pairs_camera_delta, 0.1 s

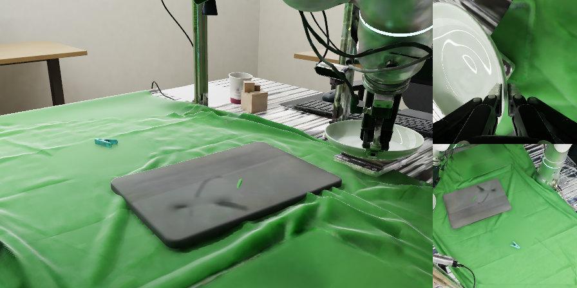R 297 15 794, 18 60 78, -28 79 -55, 4. Camera 362, 0 -93 -36

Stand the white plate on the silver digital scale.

position x=+1 y=+1 z=+0 rotation rx=+0.0 ry=+0.1 rz=+0.0 grip=-4
